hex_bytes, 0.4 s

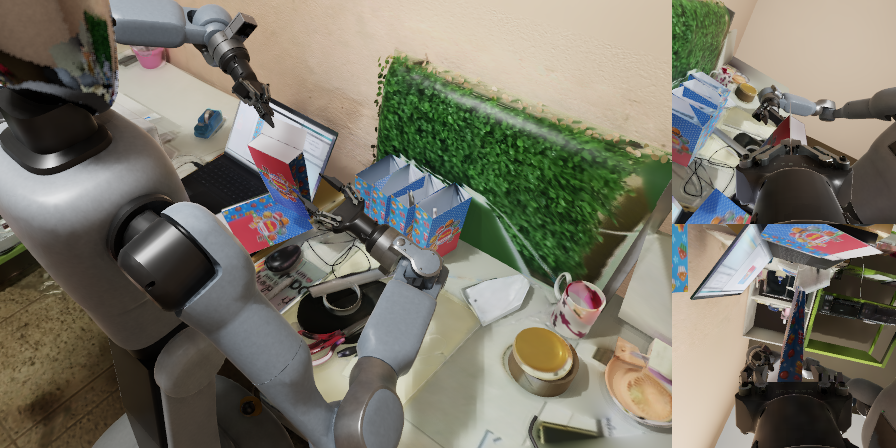R -55 690 782, -75 -23 62, -66 22 -72, 67. L -137 604 883, 50 37 -78, -59 -52 -62, 2. Camera 957, 0 72 70, 100 0 0

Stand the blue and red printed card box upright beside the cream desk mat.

7DF7E986A7F182F8365A17F87FA7EE80B8097FFFF2
